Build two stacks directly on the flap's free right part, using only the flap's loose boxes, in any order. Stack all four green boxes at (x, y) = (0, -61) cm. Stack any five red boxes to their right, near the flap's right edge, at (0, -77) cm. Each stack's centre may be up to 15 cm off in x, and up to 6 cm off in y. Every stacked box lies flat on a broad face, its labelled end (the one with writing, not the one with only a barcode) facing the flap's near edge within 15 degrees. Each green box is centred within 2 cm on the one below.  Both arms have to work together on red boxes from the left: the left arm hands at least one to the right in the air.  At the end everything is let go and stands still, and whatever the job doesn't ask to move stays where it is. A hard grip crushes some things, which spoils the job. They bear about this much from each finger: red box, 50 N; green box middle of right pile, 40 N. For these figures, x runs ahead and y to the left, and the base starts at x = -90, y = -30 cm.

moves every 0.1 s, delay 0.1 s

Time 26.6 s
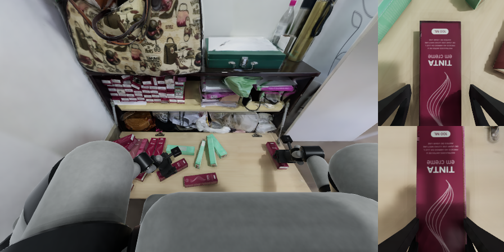C546 R628671352500588547600500499042e596595257 L478672336543587523551498414066e425587255

R501510500 L507508504
R499509500 L507506504
R498508501 L505505503
R497507502 L505504503
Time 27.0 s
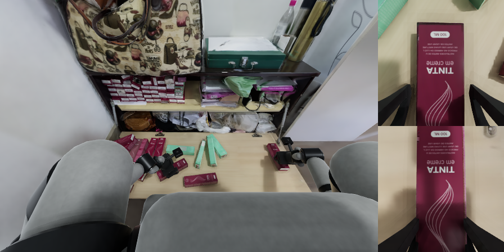C546 R630674352501588547600499499042e596595259 L479675337543587523551498414066e427589256

R497504501501499500529 L503503502500500500494
R497502501501499500529 L503500502501500500494
R497503500500498500518 L502499502501500500489
R498502500 L501499502500500500489
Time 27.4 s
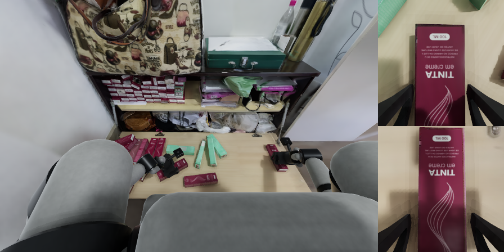C546 R629675353501588548600500499069e596595259 L480676337543587523551498414059e428589256

R499502499 L501500501500500500489
R498503499 L502500501500500500489
R498503499 L501500500500500500489
R499502499 L501500501500500499489
